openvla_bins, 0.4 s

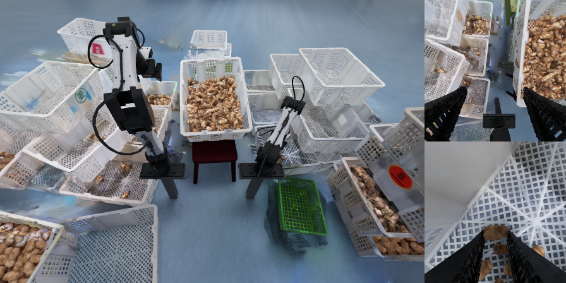R 473 31 1244, 35 29 89, 69 57 -45, 36. L -272 -270 750, 1 19 98, 100 -2 -1, 94. Camera 1039, 1 -62 -78

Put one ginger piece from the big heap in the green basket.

109 104 87 120 124 131 129 128 128 128 128 128 128 255
